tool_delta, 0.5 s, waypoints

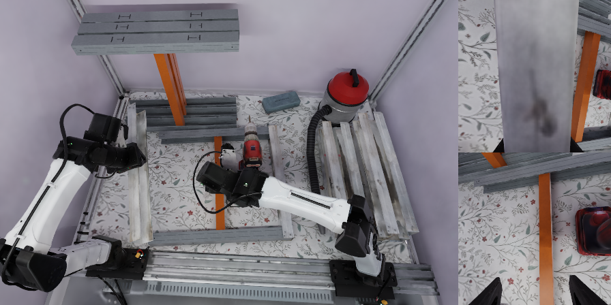R -32 773 344, -23 79 57, 97 24 7, 71. L -289 735 381, 24 90 35, 93 -31 17, 33. Camera 955, -1 87 49, 100 1 0

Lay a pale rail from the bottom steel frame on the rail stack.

R531486413535490519501 L502590441456498478477
